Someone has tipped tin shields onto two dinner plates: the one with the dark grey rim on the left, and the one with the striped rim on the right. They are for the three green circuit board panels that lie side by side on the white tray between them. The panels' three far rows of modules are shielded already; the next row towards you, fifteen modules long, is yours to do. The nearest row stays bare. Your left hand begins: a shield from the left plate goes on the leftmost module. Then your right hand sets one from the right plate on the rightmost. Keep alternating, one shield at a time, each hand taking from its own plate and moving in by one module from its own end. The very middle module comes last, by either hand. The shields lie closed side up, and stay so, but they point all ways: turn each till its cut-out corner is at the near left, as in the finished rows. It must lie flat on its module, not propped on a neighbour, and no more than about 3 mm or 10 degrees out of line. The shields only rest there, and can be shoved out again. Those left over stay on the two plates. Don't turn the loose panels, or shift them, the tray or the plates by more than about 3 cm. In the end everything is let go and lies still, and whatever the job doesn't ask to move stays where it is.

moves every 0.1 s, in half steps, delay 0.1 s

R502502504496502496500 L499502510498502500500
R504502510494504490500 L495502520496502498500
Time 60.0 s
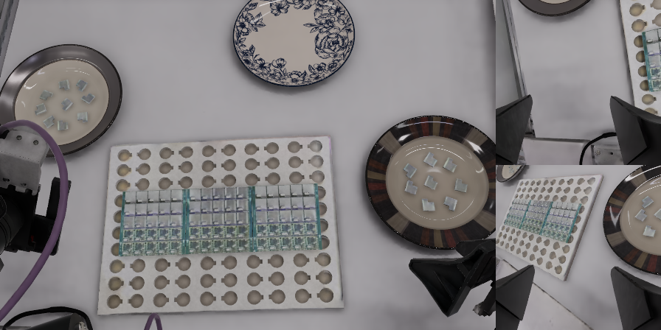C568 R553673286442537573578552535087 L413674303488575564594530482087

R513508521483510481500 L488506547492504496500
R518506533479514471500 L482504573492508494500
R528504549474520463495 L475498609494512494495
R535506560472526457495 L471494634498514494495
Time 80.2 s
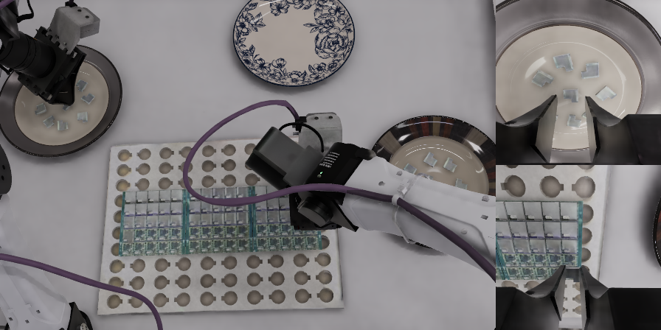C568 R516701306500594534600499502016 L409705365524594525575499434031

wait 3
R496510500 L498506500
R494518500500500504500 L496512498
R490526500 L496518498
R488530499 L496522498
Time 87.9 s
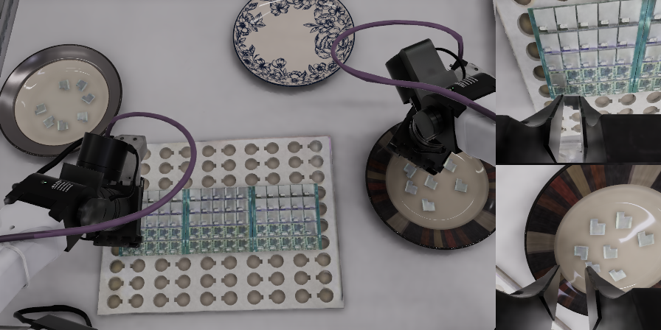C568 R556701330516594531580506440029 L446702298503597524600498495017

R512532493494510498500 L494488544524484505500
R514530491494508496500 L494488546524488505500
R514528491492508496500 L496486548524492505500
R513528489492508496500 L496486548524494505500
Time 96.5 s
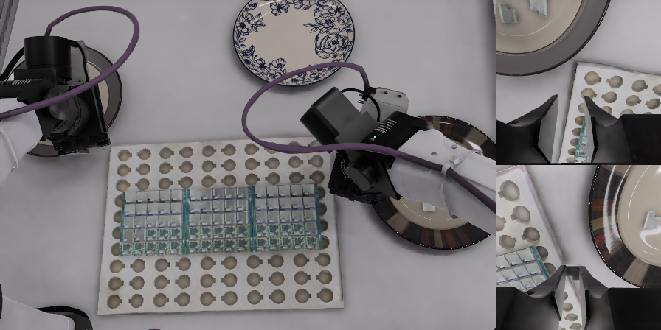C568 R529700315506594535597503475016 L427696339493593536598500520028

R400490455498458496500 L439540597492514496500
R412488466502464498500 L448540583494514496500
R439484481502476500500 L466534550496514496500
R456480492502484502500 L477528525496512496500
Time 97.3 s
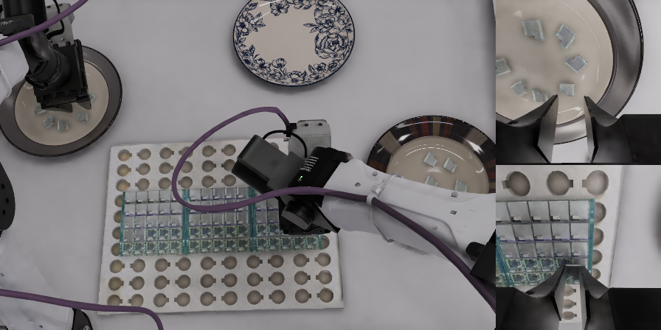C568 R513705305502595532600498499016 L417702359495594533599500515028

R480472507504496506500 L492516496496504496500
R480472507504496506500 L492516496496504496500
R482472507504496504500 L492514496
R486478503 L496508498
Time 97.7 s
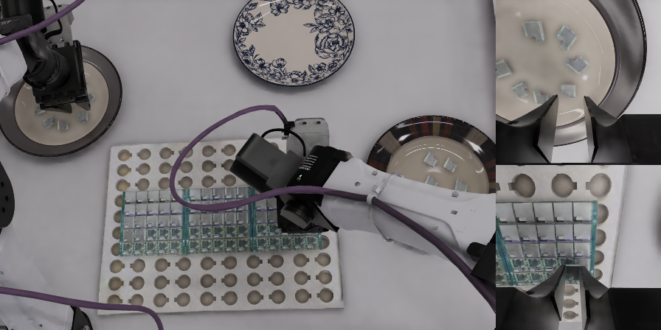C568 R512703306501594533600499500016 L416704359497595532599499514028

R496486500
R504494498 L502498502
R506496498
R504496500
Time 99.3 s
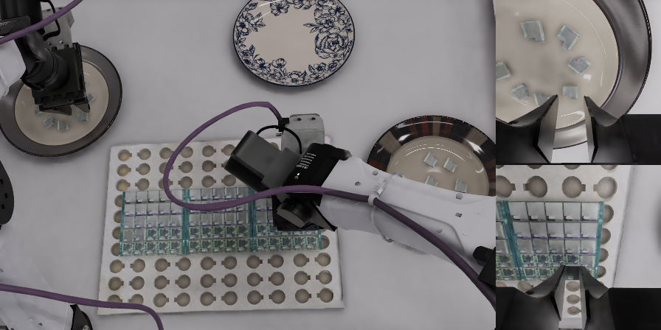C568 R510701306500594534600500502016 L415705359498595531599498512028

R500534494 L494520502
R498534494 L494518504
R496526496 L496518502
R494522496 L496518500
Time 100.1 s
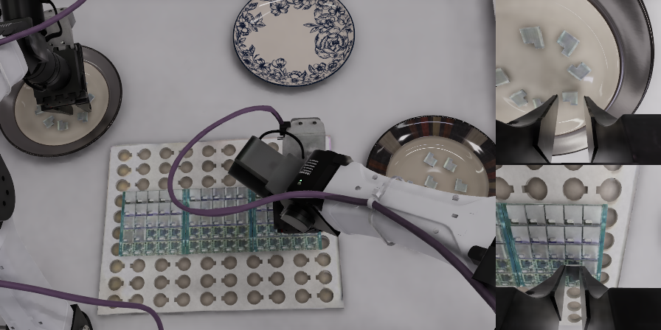C568 R510704306498593536600502502016 L415707360498595531599498512028

R502522492 L498524492
R502520492 L498522492
R498514494 L496520492
R498512494 L496518494
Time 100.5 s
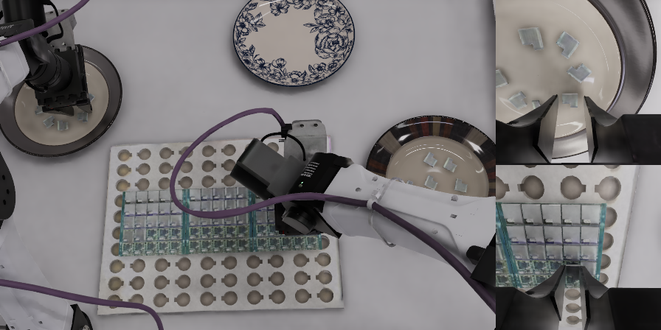C568 R510705306498593536600501502016 L415707360498595531599498512028

R498510494 L496518494
R500506496 L496516494
R500502496 L496510496
L498504500
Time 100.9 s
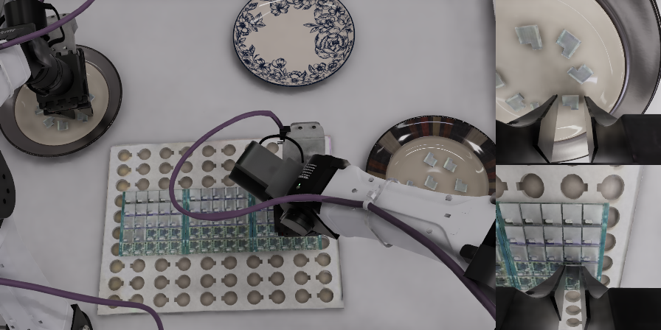C568 R510706306499594535600501502016 L415709359498595531599498513028

hold
hold
hold
R500500498
R500500498
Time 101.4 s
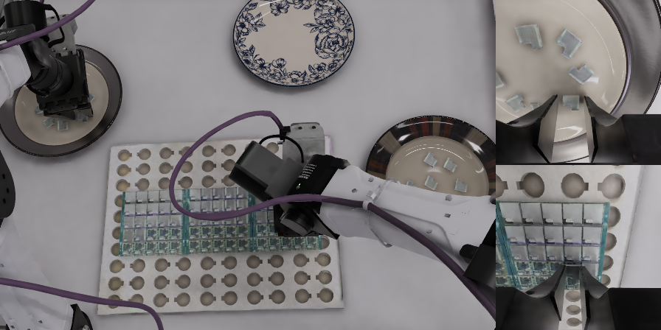C568 R510706305498594535600501502016 L415710359498595531599498513028

hold
R500500498
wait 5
R502500500498500500514
R500500500498500500506 L500502500
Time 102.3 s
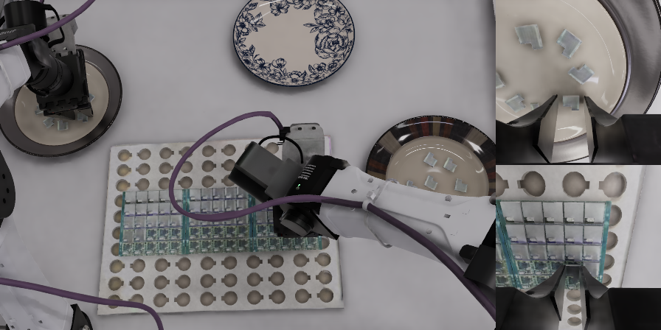C568 R510706305498594535600501502017 L415710359498595531599498513028

L498502500
hold
L498502500
L500504500
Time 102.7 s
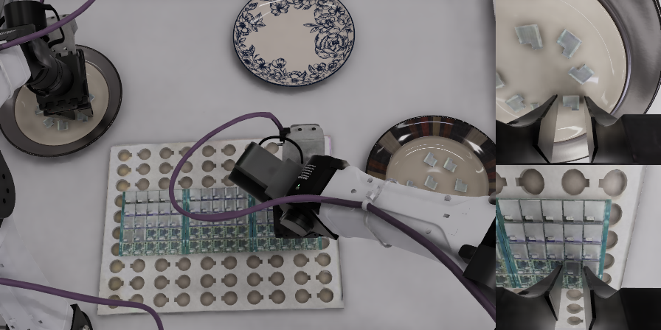C568 R510707305498594534600501502022 L415710359498595531599498512028

L500502500502500500495
R498498504 L500500500500500500495
R498498504 L500500500500500500495
R498498504 L500500500498500500492
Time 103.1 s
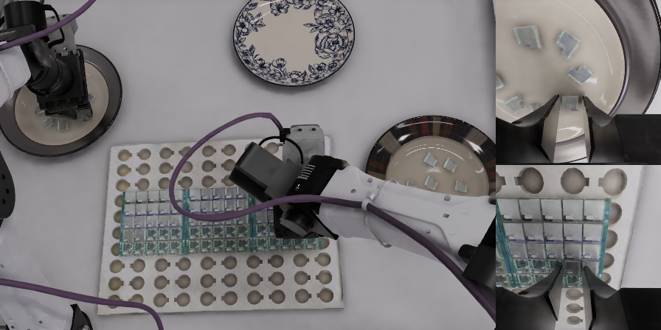C568 R510707304498594533600501502022 L415710359499595531599497512024

R498496504 L500500500498498500495
R498496502 L498500498498498500492
R498498502 L498500498498498500492
R498496502 L500500498498498500495
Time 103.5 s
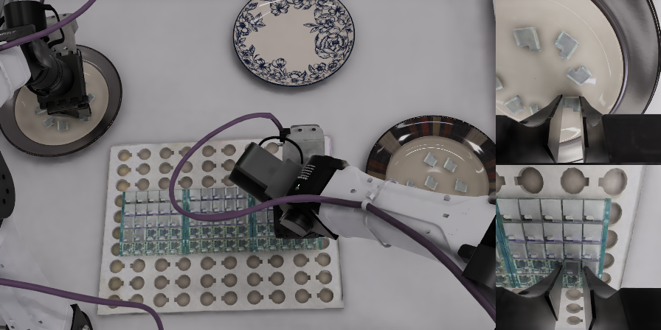C568 R510707304498594533600501502022 L416710359499595532599497512017

R498498502 L500500498498498500493
R498498502 L500500498498498500495
R498498500 L498500498498500500495
R498496502 L500500498498500500506
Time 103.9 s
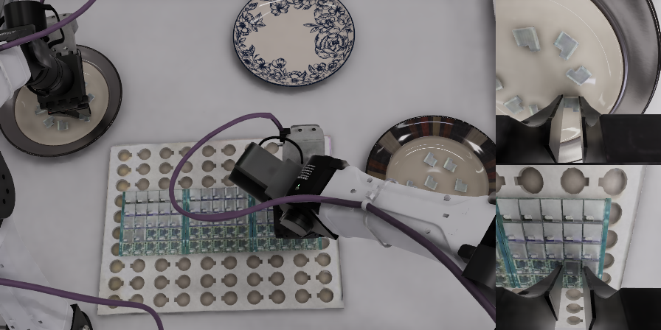C568 R510707304498594533600501502022 L416710359499595532599497512016

R498498502
R498498502
R498498502
R496498500
R498498502
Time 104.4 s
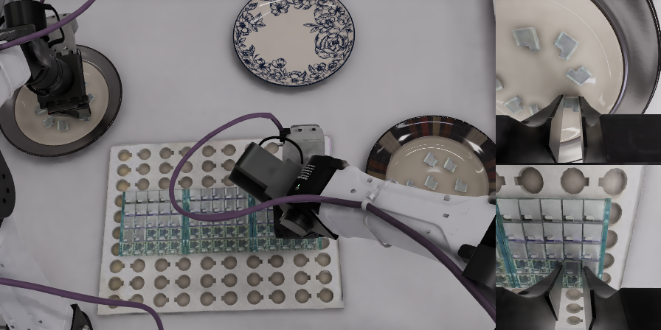C568 R510707304498594533600501502022 L416710359499595531599497512016

R498498502
R494482504504500504500 L498478504506500502500
R490466506506500510500 L496456508512500503500
R488452509509500512500 L497430512518500503500
R489438511511502515500 L497406516524498505500
R509434512511516515500 L510382500530498504500
R531438514507530514500 L525368483534496504500
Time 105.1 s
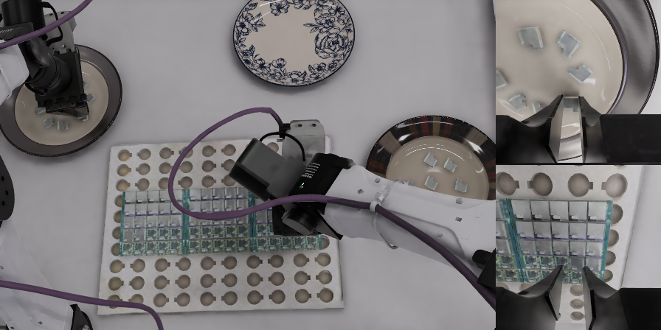C568 R509702305495593536600505502022 L415706360498594534599498512016

R573454514500558508500 L551384441528496503500
R611472516492580500500 L568404417522494499500
R649498513486606491507 L595442389514496497500
R674516503479620485507 L604468371506496496500
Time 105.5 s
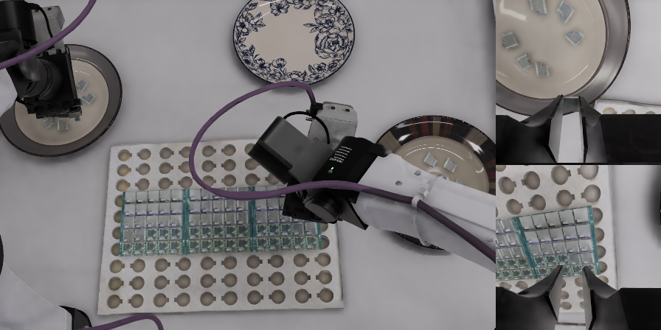C568 R517693310498593537595513473024 L422692348495590543599499514017

R688532495477634481509 L607494354500498496500
R692536488479640481500 L607506350498500496500
R678536487483640483505 L599524355496504498500
R663536486487636483500 L591538359492508498500
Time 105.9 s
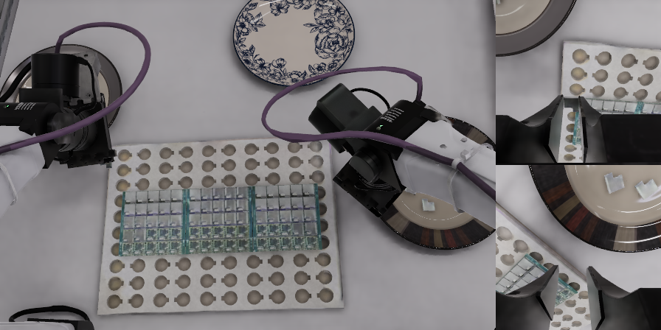C568 R538697313519596522566504425032 L436693327497592540599499510017

R639536483489620485500 L574542382492510500500
R619538480489604487500 L561542399494510502500
R585540472489574487500 L541528434
R558538467487550489500 L526516459502502500500
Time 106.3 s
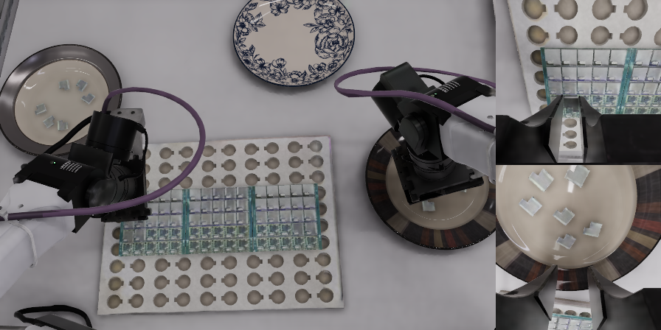C568 R558701317530595505510502400034 L449701306498595532600502500017

R534528464488528491500 L511502485506496498500
R526522465488516493500 L506498496506496498500
R522518465488510493500 L506496496506498498500
R522518463486508493500 L506498496506500498500
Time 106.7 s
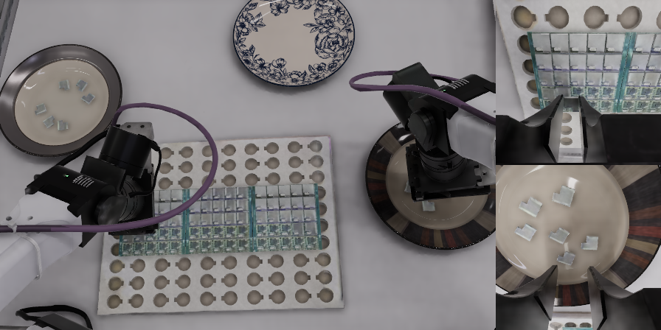C568 R560702317531595502501502400034 L449701305497595532600502502017

R522516465486506493500 L508498496506500498500
R522516465486506493500 L506498496506500498500
R520514467488504495500 L506496500506500498500
R513510475490504497500 L504494504506500498500
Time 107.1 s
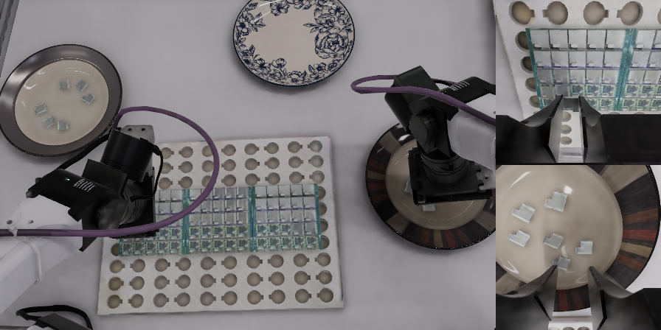C568 R561703314533594499499500400034 L449702304497595532600502501017

R505504488 L504496506
L504500504
L502500504
R498498504
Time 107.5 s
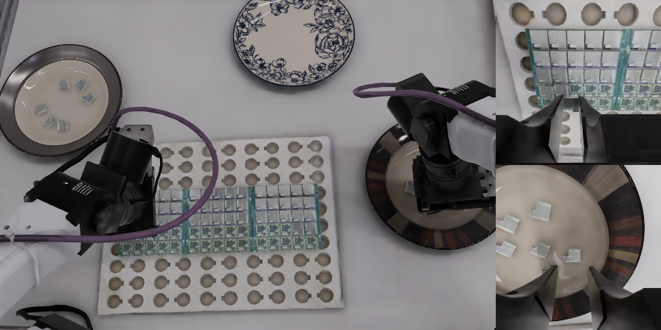C568 R563705312534594495497496400034 L450701304498594534600502502017

R498498504
R498498504
R498498504
R498498504
R498498504
R498498504
R498498504
R502504504502498500500 L502508500
R506512502 L502516500
R506518502502496500500 L504524500500500498500
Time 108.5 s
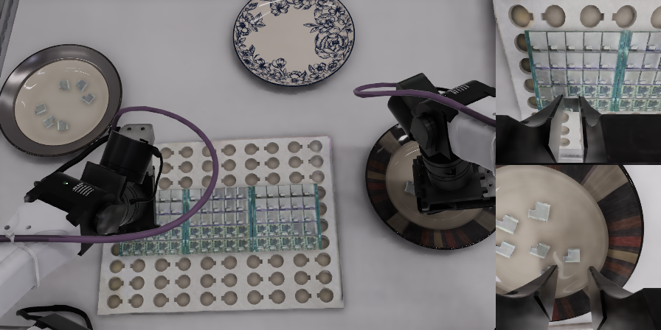C568 R563705312534594495497496400034 L450701305498594535600501502017

R506524502 L504528498
R506522498 L504526498
R504520500 L506522502
R504518498 L506516502
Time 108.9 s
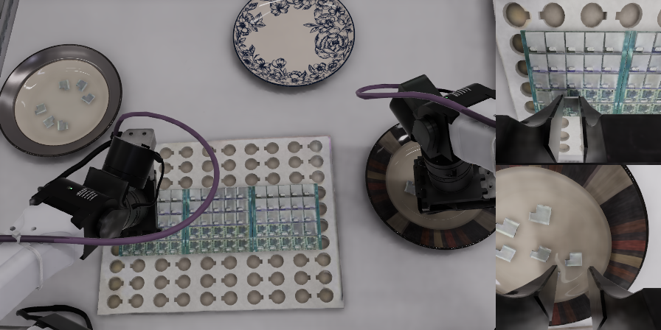C568 R563706312534594495496497400034 L450704304498594535600501502017

R504516498 L506514502
R504518496 L504510500
R504518496 L504508498
R506518496 L504508496
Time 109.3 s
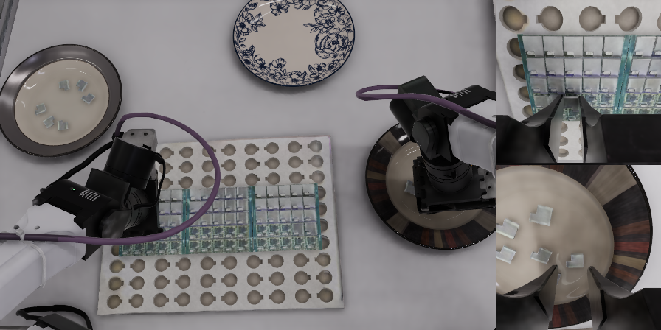C568 R563707312533594496496497400034 L450705305499593536600501502017

R506518496 L504508496
R504516496 L504508496
R504514496 L504504496
R504512496
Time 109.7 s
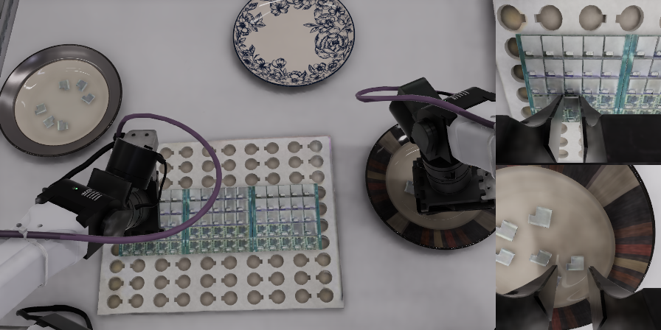C568 R563708312533594496496497400034 L450706304498594535600501502017

R504512494
R504512494
R504510496
R502504500
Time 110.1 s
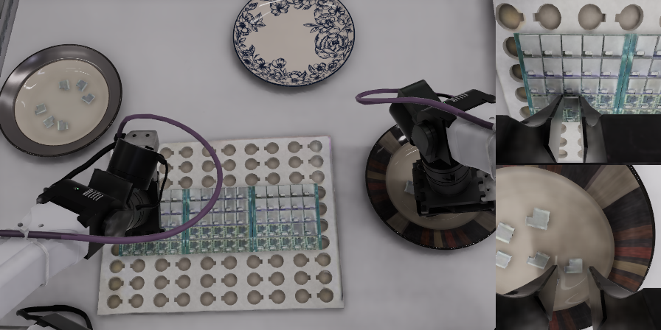C568 R564710312534594495497496400034 L451706304499594535600501502017

R502502502
hold
R500500502502500500495 L500500500500502500514
R500498500502500500495 L500500500500502500505
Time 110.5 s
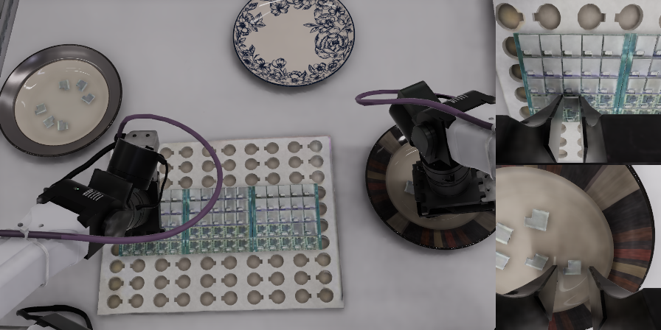C568 R564710312534594496498496400034 L451706304499594535600501502017

R498498500500502500492
R500498498500502500492 L500500500500502500495
R500498496498502500492
R500498496498502500492
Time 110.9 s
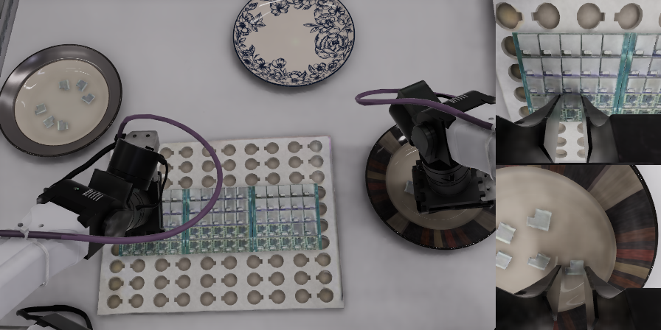C568 R564710312534594496498497400023 L451707304499594535600500502022

R500498498500502500492
R500498498500502500492
R500498498500502500492
R500498498500500500495
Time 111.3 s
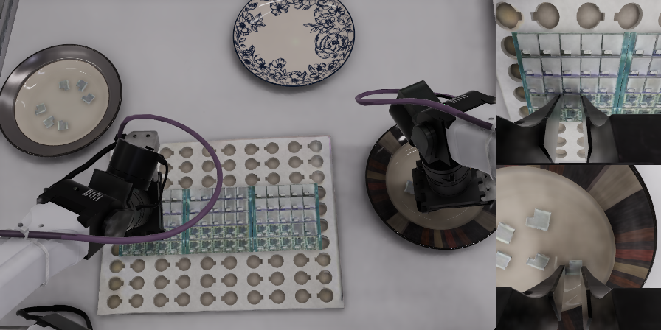C568 R564710312534594496498497400018 L451707304499594535600500502022

R500498498500500500495
R500498498500500500506
hold
hold
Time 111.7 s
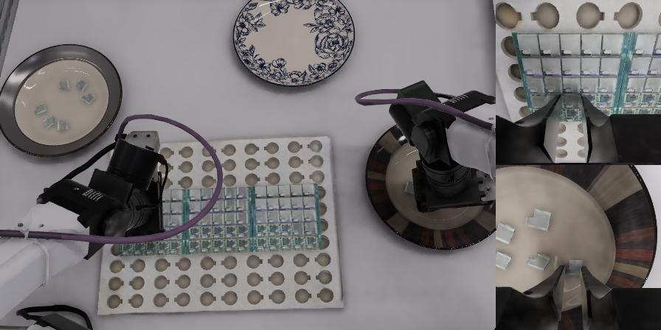C568 R564710312534594496498497400018 L451707304499594535600501501022

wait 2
R496480506506500504500 L502482508508500496500
R493462514514500507500 L507466516516500491500
R489446519520500509500 L507458518519498489500
R487440521523500511500 L507458518520498491500
R483448515516488507500 L495468522512496495500
R480458509510476503500 L485474527506492498500
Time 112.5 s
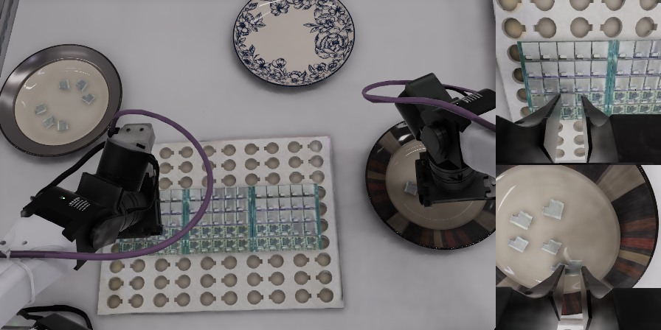C568 R563702315530595506498507400018 L452701307504590544600495500022

R470466501502452500500 L470474542500486502500
R458466500500432496500 L457466560496480502500
R446466499496406492500 L446468575490478504500
R438468501496390490500 L436478577484480507500
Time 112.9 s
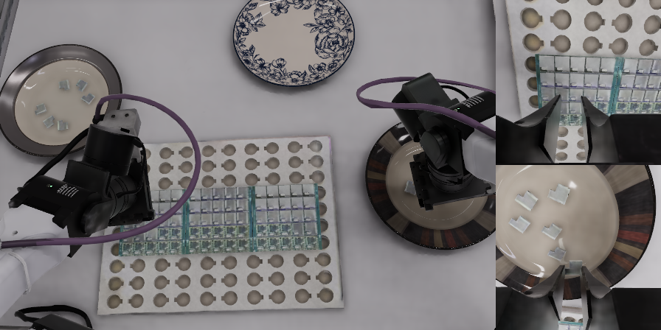C568 R558700312528595510522504402018 L447697315499590544599496510022

R430470505498372490500 L428488582482482507500
R424474508500360492500 L426494588482484505500
R411478514506348496500 L423496600486488503505
R399478521510342501500 L421496608492490500505
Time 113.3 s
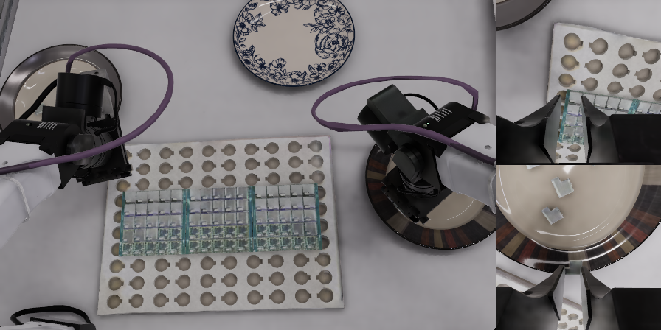C568 R549699307523596518574494433018 L435696329492592537598500522023

R385478524512334507500 L420494614496494500506
R377478522511332511500 L420494616
R371478518511330515500 L422498616
R367478515511330517500 L424504614
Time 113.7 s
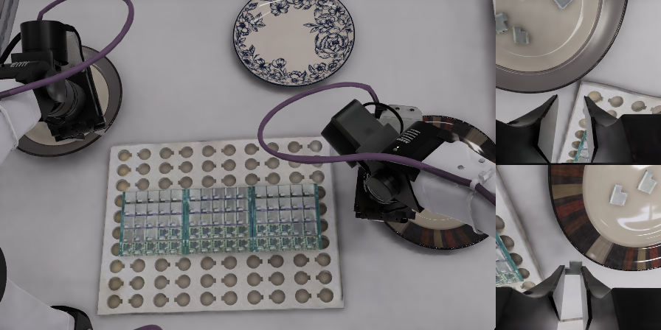C568 R537699305504597526600496502018 L423696348490592537597501526028

R365482515511334517500 L429514604
R364486513511336517500 L433520597496504498500
R370492510511346517500 L440526583496506498500
R376494506509354520500 L444528575496506498500
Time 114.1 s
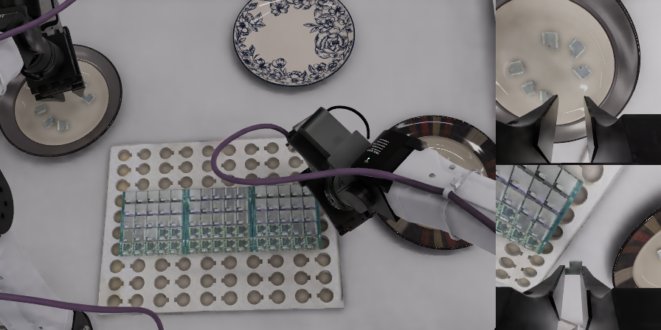C568 R525699304485597519579500562018 L413698364489592538597501525028

R386496506509370522500 L455528558496506498500
R394498503509382522500 L462526548496504498500
R408498503507400520500 L475520527496504498500
R418498502507416518500 L483514515
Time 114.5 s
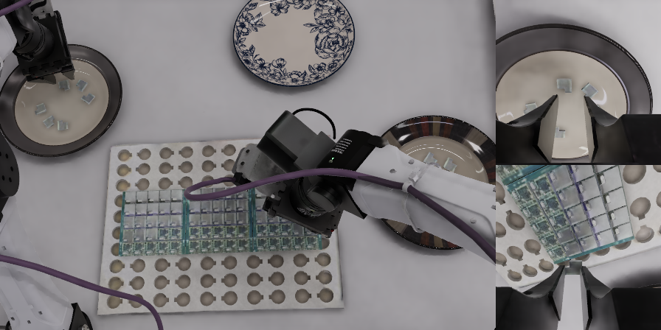C568 R514701303474596506532503595018 L407703375490592538597501523028

R432496503505438518500 L488508505
R446494505505456516500 L490504502
R456490506503472516500 L490502500
R458488508503482514500 L492502500
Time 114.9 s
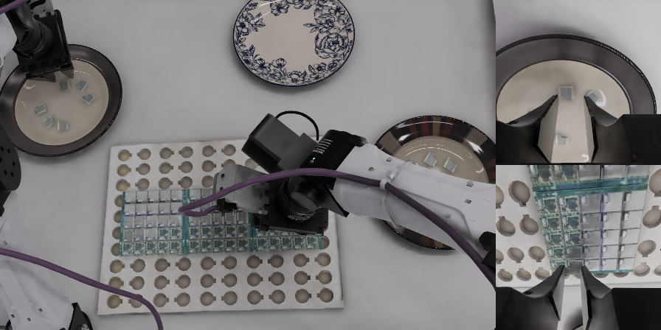C568 R510703302472596498505503600018 L406704376491592538598501521028

R458486508503486514500 L492502500
R458486508503490514500 L492502500
R460486508503490514500 L496504498
R464488506503492514500 L500502496
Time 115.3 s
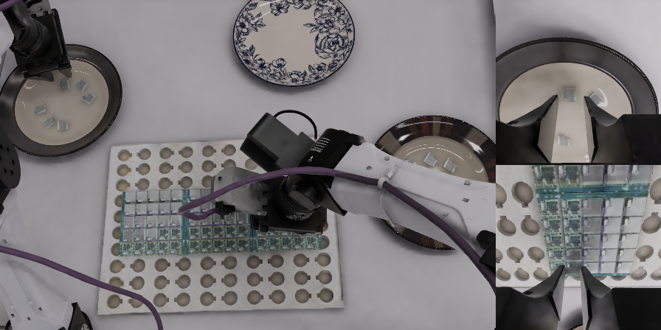C568 R509702302471596497502503600018 L405704376491592537598501522028

R472492505502494510500
R482496505502498508500
R488498507
R494500504
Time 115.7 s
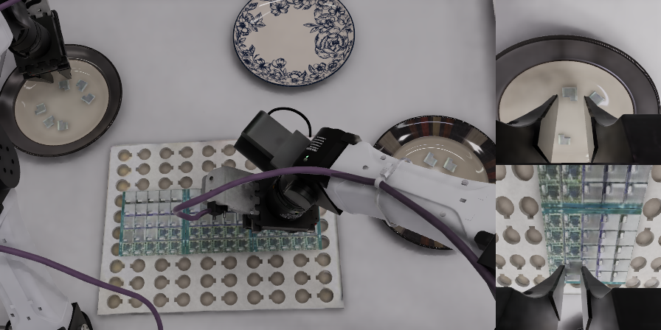C568 R505701303466594497498503600018 L405705376491593536598500522028

hold
hold
R504502500
R506502500
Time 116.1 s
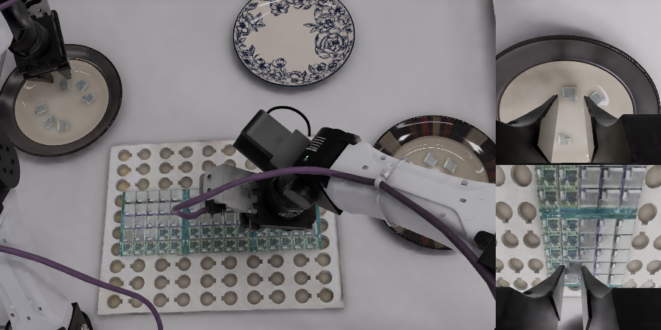C568 R504701303465594498498502600018 L405705376491593536598500522028

R506502498
R506502498
R506502498
R506502498
R506502498
R504510496 L498506500
R502518494 L494514498
R500524492500500498500 L494518498
R498528490 L492524498
R496528492 L494524496
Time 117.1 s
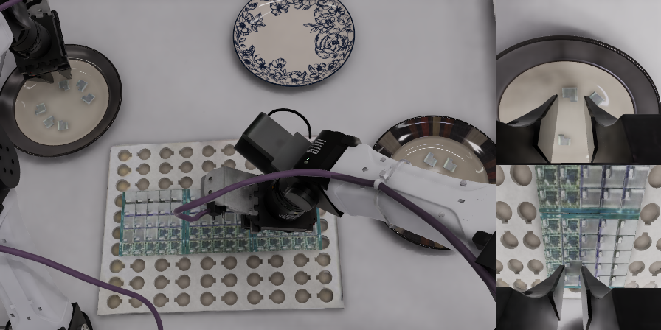C568 R504702303465594497498502600018 L405705376491593536598500522028

R498528494 L494522498
R502524496 L494522498
R502520498 L494520500
R502516498 L494522498
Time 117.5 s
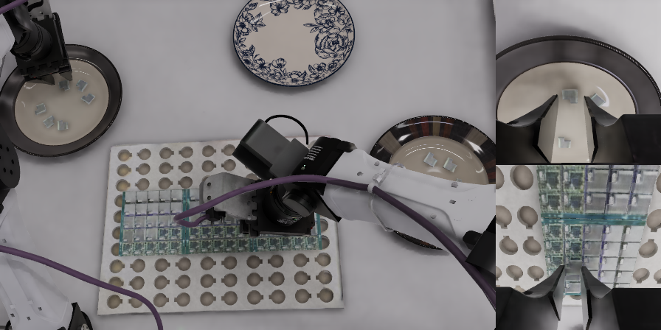C568 R503705302465594497497502600018 L405706376491593537598501522028

R502514498 L494524496
R504512498 L494528494
R504512496 L494528496
R506512496 L494526496
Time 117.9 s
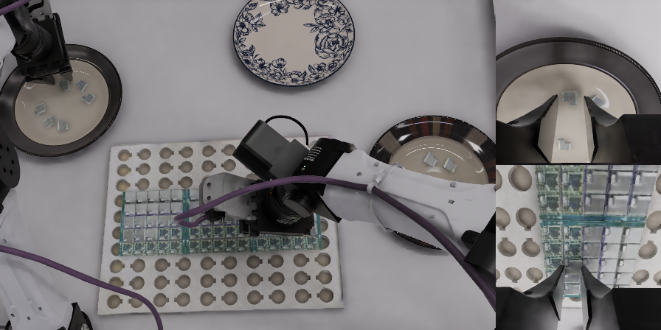C568 R503705302464593498497501600018 L405707376491593537598501522028

R506512496 L494522496
R506510496 L494520496
R504506500 L494518496
L494518496
